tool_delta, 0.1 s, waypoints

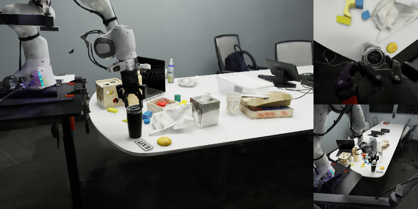R -102 410 1064, 11 99 -4, 91 -12 -39, 70. Camera 559, 0 35 94, 100 0 0

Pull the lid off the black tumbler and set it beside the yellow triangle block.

R499495508497499500489
